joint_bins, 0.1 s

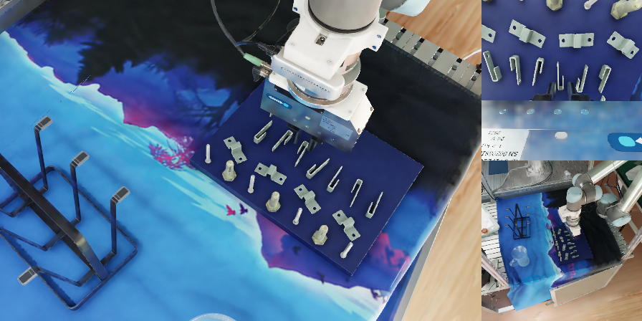R joints 16 -104 129 -114 -90 5, 301 205 46, 0 0 -100, 21 -98 0, 18. Camera 704 390 725, -39 -30 -87, -68 73 5

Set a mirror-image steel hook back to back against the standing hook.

128 129 129 126 128 128 45
